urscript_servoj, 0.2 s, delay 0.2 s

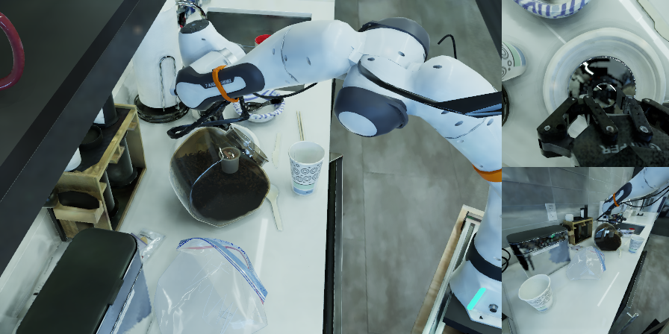R joints 22 51 -35 -77 21 118 -79, 720 -57 36, -6 -12 -99, -91 41 0, 43. Camera 76 858 915, 38 -65 -66, -86 -51 0
servoj([0.3861, 0.8847, -0.6038, -1.3518, 0.3745, 2.0568, -1.3774])
rq_move(131)

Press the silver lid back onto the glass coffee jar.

servoj([0.3945, 0.8439, -0.6283, -1.3241, 0.3520, 1.9810, -1.3726])
rq_move(247)
